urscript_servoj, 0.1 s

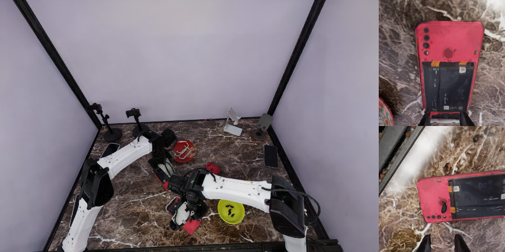R joints 69 115 92 -65 -7 -65, 142 -37 77, -11 9 -99, 77 64 -3, 25. L joints -39 137 124 -77 -1 101, 360 105 66, 0 -1 -100, -63 78 -1, 33. Camera -63 -41 826, 68 0 -73, -3 -100 -3
servoj([1.1981, 2.0086, 1.5990, -1.1259, -0.1304, -1.1293]) # right
rq_move(188) # right
servoj([-0.6890, 2.3831, 2.1672, -1.3405, -0.0153, 1.7677]) # left
rq_move(166) # left

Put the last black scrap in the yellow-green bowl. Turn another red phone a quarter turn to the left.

servoj([1.2133, 2.0340, 1.5938, -1.0958, -0.1136, -1.1076]) # right
servoj([-0.6997, 2.3899, 2.1833, -1.3668, -0.0233, 1.7896]) # left
rq_move(165) # left
